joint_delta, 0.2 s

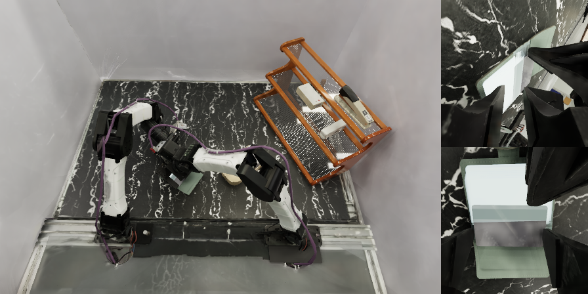R joints 63 121 88 -29 4 6, 226 120 25, 27 39 -88, 83 -56 1, 85. L joints -9 132 92 -78 46 34, 283 149 31, -41 -67 -62, -30 -54 79, 22. Camera -179 -40 931, 51 0 -86, 1 -100 1

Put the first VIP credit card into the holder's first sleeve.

R500500498511503499497 L500500500500500500501
